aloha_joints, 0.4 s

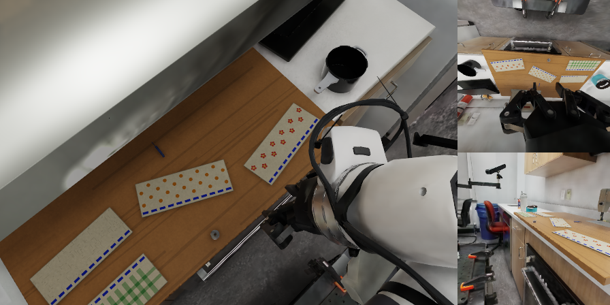R joints -1 -52 -2 -145 2 115 -6, 371 -13 356, 38 4 -92, -6 100 2, 54. Camera 325 141 907, 28 -26 -93, -68 -73 0
[-0.022, -0.910, -0.038, -2.527, 0.034, 2.008, -0.112, 0.61]

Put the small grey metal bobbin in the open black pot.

[-0.017, -0.966, 0.029, -2.616, 0.052, 2.216, -0.037, 0.52]
